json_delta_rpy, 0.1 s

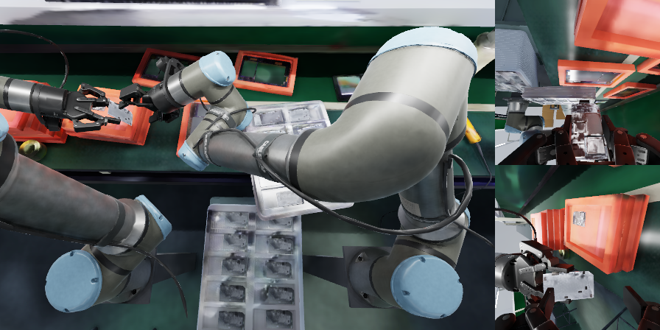R 425 330 172, -4 85 -53, 3 -53 -85, 88. L 419 378 179, 8 -87 -49, 100 9 1, 43. Camera 64 5 751, 34 1 -94, 1 -100 0

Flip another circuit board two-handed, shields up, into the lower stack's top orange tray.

{"right": {"position": {"x": -2.2, "y": -37.0, "z": -8.9}, "rotation": {"roll": -5.4, "pitch": -1.0, "yaw": -0.7}}, "left": {"grip": 0.41}}
